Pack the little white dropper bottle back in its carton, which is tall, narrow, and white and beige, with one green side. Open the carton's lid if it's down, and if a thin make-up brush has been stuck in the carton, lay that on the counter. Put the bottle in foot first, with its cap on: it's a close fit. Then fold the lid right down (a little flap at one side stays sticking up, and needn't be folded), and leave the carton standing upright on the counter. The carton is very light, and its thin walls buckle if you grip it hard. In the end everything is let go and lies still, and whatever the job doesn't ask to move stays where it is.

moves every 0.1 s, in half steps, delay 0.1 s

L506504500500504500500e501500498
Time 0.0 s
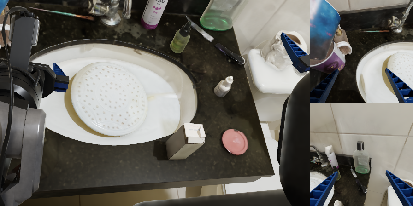C558 R613629372461526588591502540101e623653266 L479663350498560580600502502102e484656243

L524512496498512501500e500500494
L546524490495524503500e499500487
L569534481495536503500e499500481
L586540474496542501500e501500473
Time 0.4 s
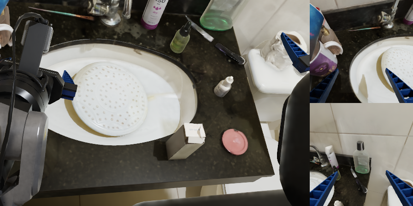C558 R613629372461526588591502540101e623653266 L486666349507562578599503488102e484656241

L601542463496550499500e500500471
L612540454499554498500e500498469
L615536444501556496500e501498465
L619530435505556491500e502496463
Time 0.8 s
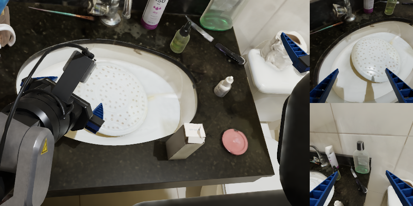C558 R613629372461526588591502540101e623653266 L509673341536562570588503452102e484656235

L614520429508552488500e500496461
L609510426510550486500e500494463
L598498427513544483500e501494465
L585492432513538481500e503494466
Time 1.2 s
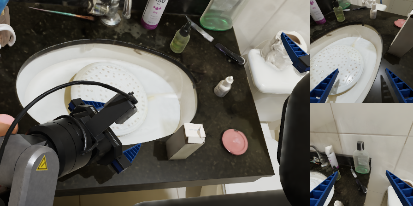C558 R613629372461526588591502540101e623653266 L533675327566552554562501422102e485655228

L573488437513532481500e502494469
L560484448512524480500e502494471
L545484456509516484500e502494478
L529488469507512489500e501496482
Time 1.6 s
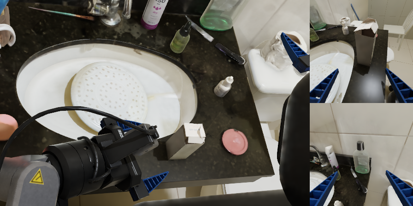C558 R613629372461526588591502540101e623653266 L548672315583536542544503410102e485654222

L517494482504508493500e501498490
L506500493e499498496
hold
hold
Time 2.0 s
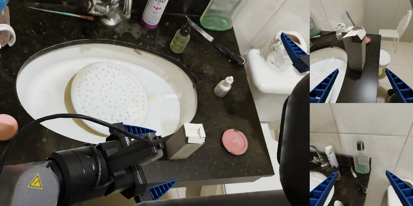C558 R613629372461526588591502540101e623653266 L551670312586531539540504409102e486654221

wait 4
L511508511500504500500e503506519
L542522536500514500500e510518571
L568528554499524502500e515522612
L560518545501522502500e515514599
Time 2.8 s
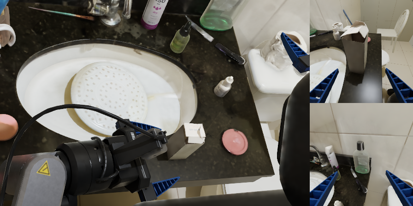C558 R613629372461526588591502540101e623653266 L556674316589532533534502406102e486655228

L529502522502512501500e510506548
L509498505
hold
hold
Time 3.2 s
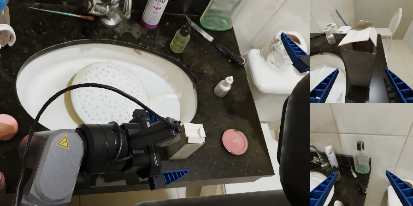C558 R613629372461526588591502540101e623653266 L562676320591533527527503404102e488657238

hold
L502498501500500500460
L499498502500500500460
L499500502500500500460
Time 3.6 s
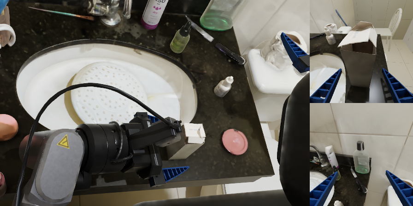C558 R613629372461526588591502540101e623653266 L562676320591532527527503404078e488657238

L500500500500500500466
L500500500500500500479
L500500500500500500492
L500500500500500500494
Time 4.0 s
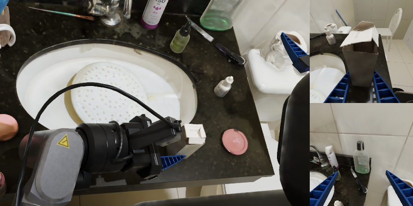C558 R613629372461526588591502540101e623653266 L562676321591532527527503404041e488657239

L500500500500500500494
L500500500500500500495
L500500500500500500505
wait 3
L502498507501498498500e499500504
L510492523497494495500e498500514
L522484549492488490500e498500531
L530474572490482485500e498498547
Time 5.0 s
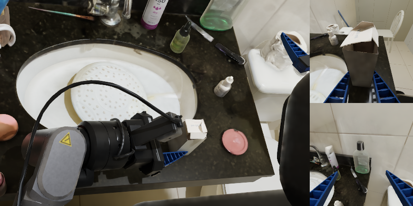C558 R613629372461526588591502540101e623653266 L563674324591530529531500405041e488657241

L534470588488478482500e497496557
L538466597487476480500e499492566
L536464603485476477500e499488572
L533462606483474477500e501484575
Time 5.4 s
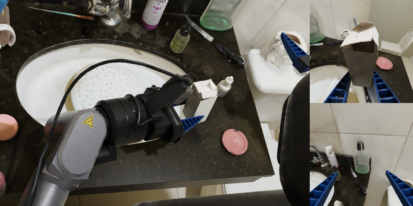C558 R613629372461526588591502540101e623653266 L570668343588521542546485412041e488656252

L529464607483474477500e503480573
L524464602487476478500e503476571
L516464593489476480500e504476563
L509466581492478483500e504476555
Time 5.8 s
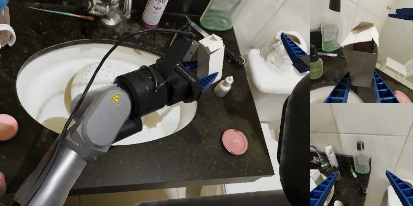C558 R613629372461526588591502540101e623653266 L576660365581511557557465426041e489652267

L505472568493482486500e504478545
L501480550494486490500e503482534
L500488529499492496500e501488519
L499496510e500496508
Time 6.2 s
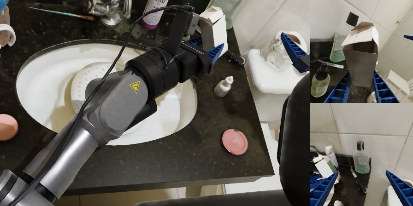C558 R613629372461526588591502540101e623653266 L577654378574507566562456435041e490648275

L497500503
L497500503
L497500503
L496502501
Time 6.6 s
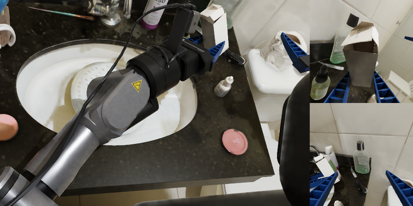C558 R613629372461526588591502540101e623653266 L577654378574506567562456435041e490647276

L496502501
hold
hold
hold
R493492494493486502490
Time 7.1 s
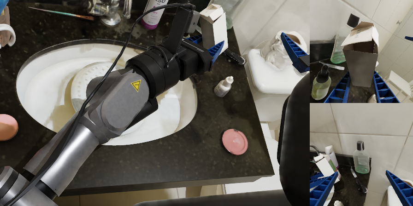C558 R613629372461526588591502540101e625653266 L577654379574506567562456435041e490647276

R484486490486472505490
R480480490488468499484e592458527
R466482489488468497489e592452521
R450496486492472485484
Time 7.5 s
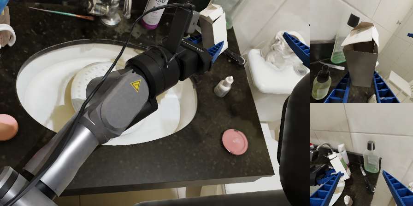C558 R608625369444532576582508557085e636648271 L576654379574507567562456435041e490647276

R437500487496476478488
R445496489498484483494e542468513
R446500494504490478489e544466506
R439514490504494468489
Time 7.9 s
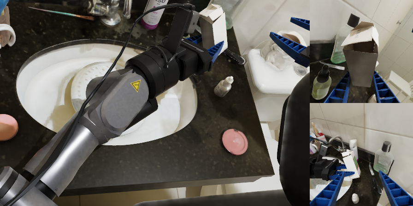C558 R597625367438541567574500568069e645641275 L576654379574507567562456435041e490647276

R447508490504494476494
R452504495506496479500e530466520
R456508501506500477500e535456522
R456510494506498477500
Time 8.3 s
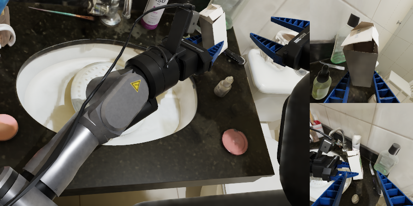C558 R587627367446550568572485568061e650635279 L576654379574507567562456435041e490647276

R470506496504498485500
R475506500503498490500e520468520
R480506505502500492500e526462517
R483508502502500492500
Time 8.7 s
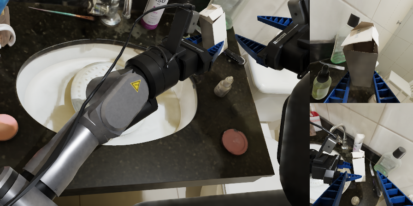C558 R581628367451553569570477568061e653630283 L576654379574507567562456435041e490647276

R483504502502500494500
R485504502e513474514
R485502502501498496500e517470513
R491506502502500492500
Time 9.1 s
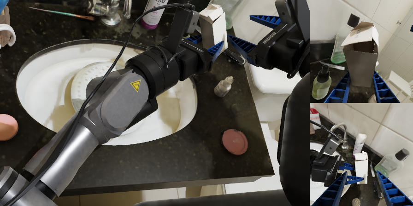C558 R578629367452554569569474568061e655626286 L576654379574507567562456435041e490647276

R489504503
R492502500e508480508
Re512480503
hold
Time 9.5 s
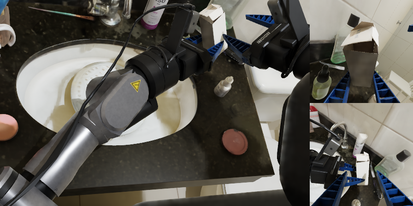C558 R576630367454555570569472567061e656623288 L576654379574507567562456435041e490647276

hold
hold
R488518520
R477534537
R475538539498500499500
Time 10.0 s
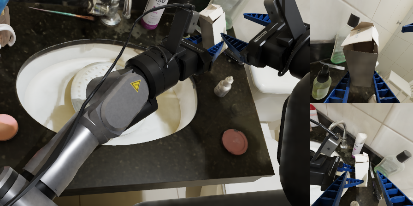C558 R575632370454555570568471567061e655623289 L576654379574507567562456435041e490647276

R476532535e477506525
R479524532
R482522528
R489512518500500500480
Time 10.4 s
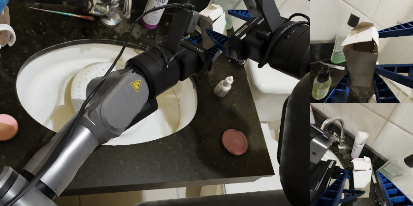C558 R571639377454555570568472567061e651625293 L576654379574507567562456435041e490647276

R497504505500500500480
R499500502500500500489
hold
hold
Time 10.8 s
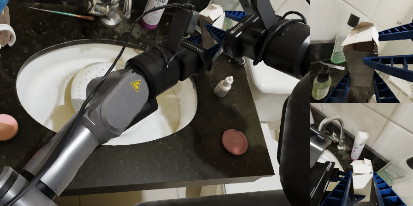C558 R570640379454555570568472567042e649626294 L576654379574507567562456435041e490647276

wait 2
R496494501
R493488502
R493490502
R496494501
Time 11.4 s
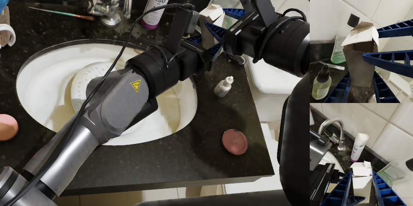C558 R569638379454555570568471567042e649625295 L576654379574507567562456435041e490647276

R495494503
R493490504
R490486508
R490486508
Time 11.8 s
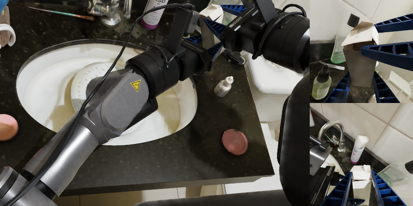C558 R568637380454555570568471567042e648624297 L576654379574507567562456435041e490647276

R488486507
R486484507e497480520
R485488510e496480522
R488492515
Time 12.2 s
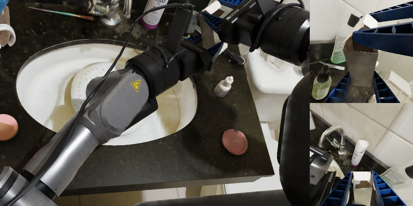C558 R565634381454555569568472568042e646622301 L576654379574506567563456435041e490647276

R488498515
R485500517
R488506515
R488506515
